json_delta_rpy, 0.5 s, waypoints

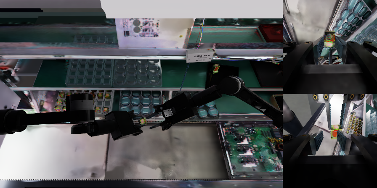R 371 -106 288, -5 69 -73, 90 34 26, 38. L 373 -56 283, 41 -43 -80, 89 40 24, 31. Camera 58 -63 1016, 53 0 -85, 0 -100 0

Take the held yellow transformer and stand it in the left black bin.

{"right": {"position": {"x": -0.1, "y": 0.0, "z": 0.0}, "grip": 0.48}, "left": {"position": {"x": -17.6, "y": -7.2, "z": 4.3}, "rotation": {"roll": 0.7, "pitch": -1.4, "yaw": -3.6}, "grip": 0.34}}
